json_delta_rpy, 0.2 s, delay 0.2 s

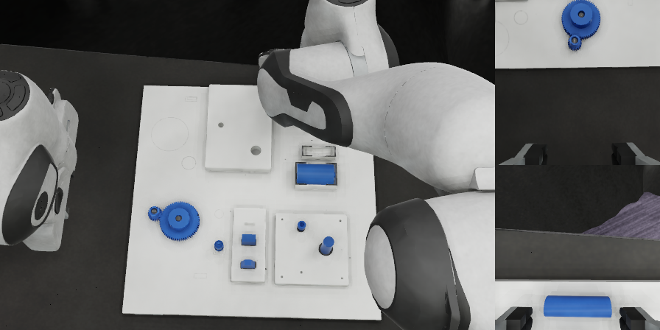R 686 -106 27, -2 3 -100, 2 -100 -3, 66. L 466 261 118, 0 0 -100, -100 -2 0, 48. Camera 147 -15 1021, 38 2 -92, 5 -100 0

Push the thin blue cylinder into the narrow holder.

{"right": {"position": {"x": 0.0, "y": 0.2, "z": 0.3}, "rotation": {"roll": 0.1, "pitch": -0.1, "yaw": 0.4}, "grip": 0.87}, "left": {"grip": 0.64}}
